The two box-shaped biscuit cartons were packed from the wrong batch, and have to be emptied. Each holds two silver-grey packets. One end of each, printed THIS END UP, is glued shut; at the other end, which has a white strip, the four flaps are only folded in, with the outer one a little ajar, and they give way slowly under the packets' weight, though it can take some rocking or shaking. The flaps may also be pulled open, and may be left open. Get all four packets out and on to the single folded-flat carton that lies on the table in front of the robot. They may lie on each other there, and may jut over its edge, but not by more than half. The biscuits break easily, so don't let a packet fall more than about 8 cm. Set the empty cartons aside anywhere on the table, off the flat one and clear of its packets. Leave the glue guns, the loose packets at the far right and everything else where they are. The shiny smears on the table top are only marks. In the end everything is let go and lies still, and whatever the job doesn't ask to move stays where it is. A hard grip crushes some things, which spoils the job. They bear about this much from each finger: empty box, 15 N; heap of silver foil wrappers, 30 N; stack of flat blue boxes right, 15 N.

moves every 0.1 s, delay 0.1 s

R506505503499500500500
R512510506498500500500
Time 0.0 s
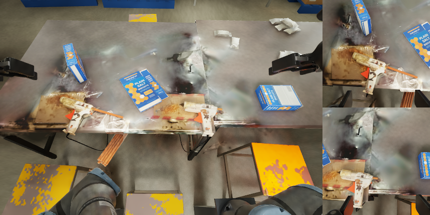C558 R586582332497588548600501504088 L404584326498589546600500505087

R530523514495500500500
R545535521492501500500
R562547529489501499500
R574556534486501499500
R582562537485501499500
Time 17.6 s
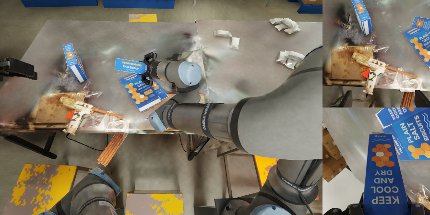C558 R474636390437554556486563423051 L404584326498589546600500505087

R500490530473491493500
R500489528476490493500
R500491527477490493500
R500492527478490493500
R500492526479490493500
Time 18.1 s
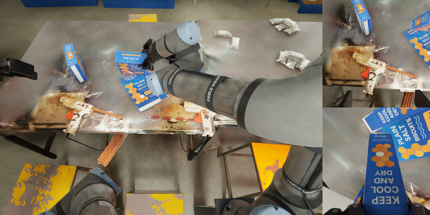C558 R474634399438572532498539408051 L404584326498589546600500505087

R500492525480490493500
R500493523482491493500
R500494517487493495500
R500496511491496497500
R500497506495498498500
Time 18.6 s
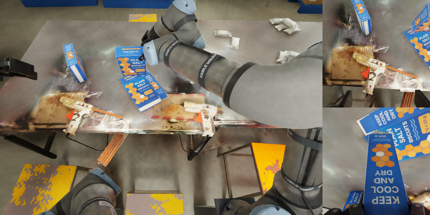C558 R474632407441580510509519402051 L404584326498589546600500505087

R500498503
R501499502
hold
hold
hold
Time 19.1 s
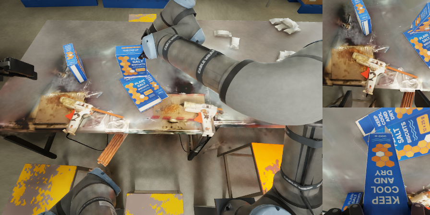C558 R474631407442581508510516402051 L404584326498589546600500505087

hold
hold
hold
hold
hold
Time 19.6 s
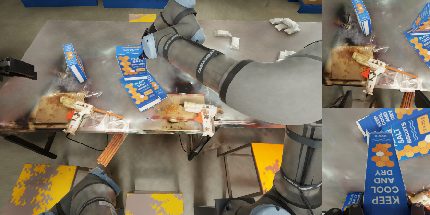C558 R474631408442581508510516402051 L404584326498589546600500505087

hold
hold
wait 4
R500500492504500501500
R501501485508500501500
R502501469517500502500
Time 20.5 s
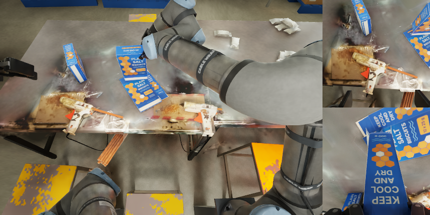C558 R474632407442581508510517402051 L404584326498589546600500505087

R504502456524500503500
R506500446528500504500
R507498439530500504500
R508493436529500504500
R508488434527500503500
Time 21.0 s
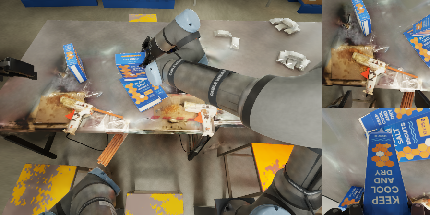C558 R475632395440575527510540409051 L404584326498589546600500505087

R508484434524500503500
R508481435521500503500
R507482443517500502500
R506484452514500502500
R504489467510500501500
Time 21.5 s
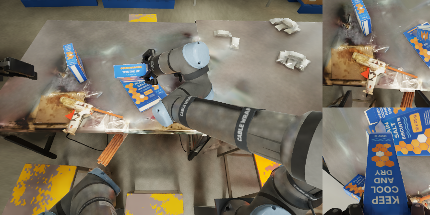C558 R477628376438565544508561421051 L404584326498589546600500505087

R503493479506500501500
R502496488504500501500
R501498494
R500498497
hold
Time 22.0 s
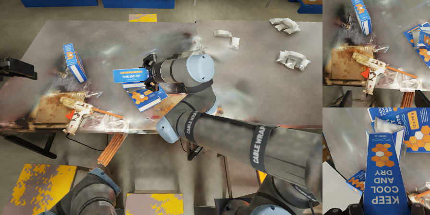C558 R478626369437561548507566426051 L404584326498589546600500505087

hold
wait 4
R506500505502497495500
R512500510505495491500
R527499522512490481500
R542497534518485471500
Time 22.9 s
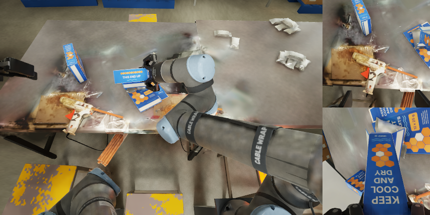C558 R479626369438562548511568427051 L404584326498589546600500505087

R556497545525480462500
R566496552529476455500
R574500557531474451500
R579504560533473448500
R584514563533472447500
